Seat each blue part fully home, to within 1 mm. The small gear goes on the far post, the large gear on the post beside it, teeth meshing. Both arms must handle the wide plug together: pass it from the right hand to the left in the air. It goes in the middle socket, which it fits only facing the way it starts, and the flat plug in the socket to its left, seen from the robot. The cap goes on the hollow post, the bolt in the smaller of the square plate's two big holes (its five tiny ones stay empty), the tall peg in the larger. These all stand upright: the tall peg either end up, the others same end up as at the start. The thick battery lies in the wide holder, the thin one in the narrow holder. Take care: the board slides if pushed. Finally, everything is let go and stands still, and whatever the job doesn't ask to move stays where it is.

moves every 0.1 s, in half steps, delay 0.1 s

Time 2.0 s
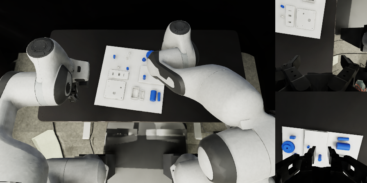C572 R536731356499600500496500400026e561611255 L440699317501600500502500400085e442617198

R478540531
R482532527
R478536527
R470560538
R480546529
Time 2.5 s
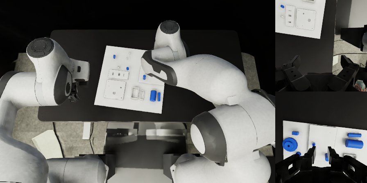C572 R528745365499600500496500400026e559616269 L440699317501600500502500400085e442617198

R489538521
R487540517
R483558519500502498500
R487552521
R495518512
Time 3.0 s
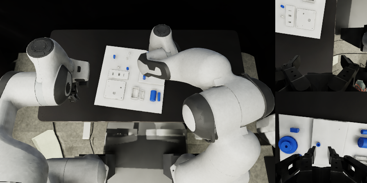C572 R525756369500600500495500400026e557622280 L440699317501600500502500400085e442617198

R498512506
R500522502
R500530502
R498524506
R498514504
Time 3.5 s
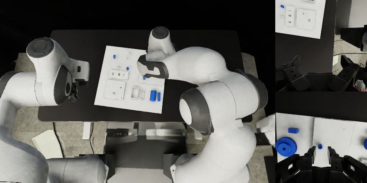C572 R524761370500600500495500400026e556625284 L440699317501600500502500400085e442617198

R498512504
R500516504
R500514504
R498510502
R498508502
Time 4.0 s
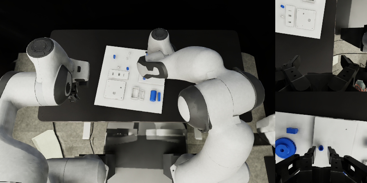C572 R524764371500600500495500400026e555627286 L440699317501600500502500400085e442617198

R500508502
R502506502
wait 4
R498508502
R498514502
R498518504
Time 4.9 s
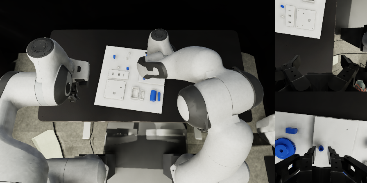C572 R524766371500600500495500400026e555628287 L440699317501600500502500400085e442617198

R500516504
R500512504
R500510502
R498508500
R500504500500500500474
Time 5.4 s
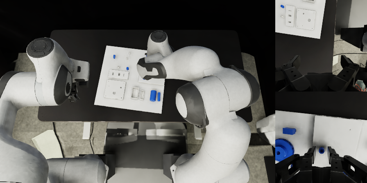C572 R524769371500600500495500400026e555629289 L440699317501600500502500400085e442617198

R500502502500500500474
R500502502500500500477
R500502502498500500486
R500502500498500500489
R500502500500500500489
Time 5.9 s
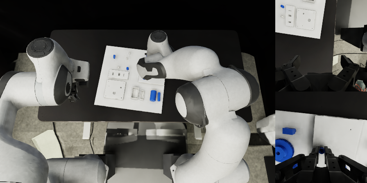C572 R524769371500600500495500400011e555630289 L440699317501600500502500400085e442617198

R500502500500500500489
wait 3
R500490500
R500478500
R500466500
R500456500
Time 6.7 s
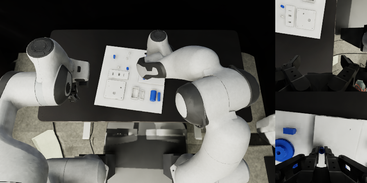C572 R524768371500600499495499400011e555629288 L440699317501600500502500400085e442617198

R481444489500498502490
R463436474500494502490
R446446463500494500490
R444466461500494498490
R444482465
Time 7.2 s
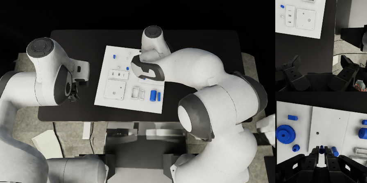C572 R515755367500600500499500400011e554623281 L440699317501600500502500400085e442617198

R469488480500498500490
R469486478500496500490
R458490470500494500490
R434490458500494500490
R459490474
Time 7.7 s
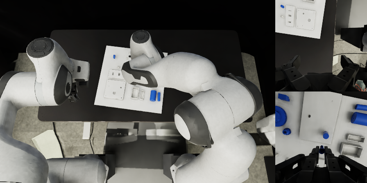C572 R502754359499600500504500400011e551622278 L440699317501600500502500400085e442617198

R471496480500498498490
R463502476500496498490
R436504462500494500490
R457500476
R471508484500496498490
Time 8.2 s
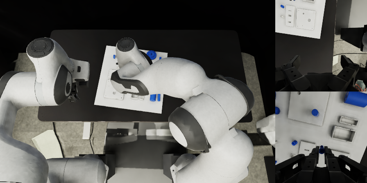C572 R489754351500600500507500400011e546622276 L440699317501600500502500400085e442617198

R465516482
R446522469500496500490
R459512478
R484512493500498500490
R490518497
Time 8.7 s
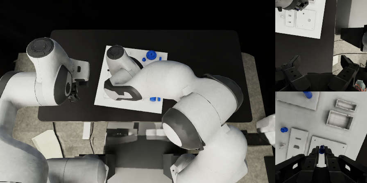C572 R480759346500600499510499401011e542624278 L440699317501600500502500400085e442617198

R486522495500496500490
R490516495
R494508498
R496506498
R496506500
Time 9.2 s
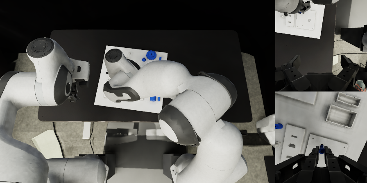C572 R477764345500600499512499401011e541627281 L440699317501600500502500400085e442617198

R498506502
R500508502
R500508500
hold
R500496502
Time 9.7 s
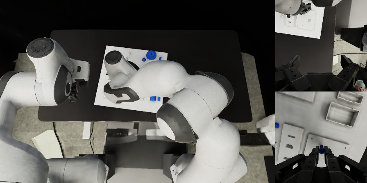C572 R477767344500600499512499401011e539628282 L440699317501600500502500400085e442617198

R500494502
R502494502
R502496500
R502496500
R500496500
R502496500
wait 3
